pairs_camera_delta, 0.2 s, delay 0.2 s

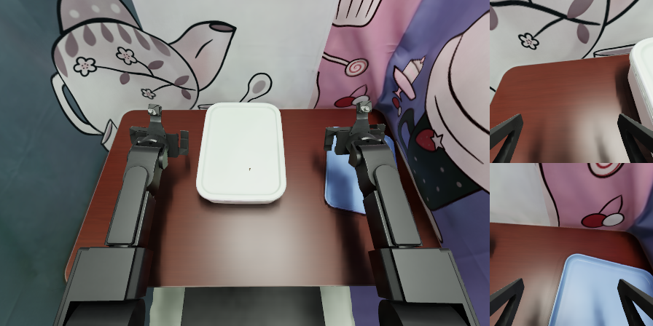R 292 -95 627, 8 -50 87, 99 -4 -11, 99. L -232 -88 639, -8 -47 88, 99 7 12, 99. Base. Camera 628, -1 -50 -86

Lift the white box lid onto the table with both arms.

R: position x=+0 y=+0 z=+0 rotation rx=+0.1 ry=+0.0 rz=+0.0 grip=-1 | L: position x=+0 y=+0 z=+0 grip=-1 | base forward=+13 left=+0 turn_left=+0.0
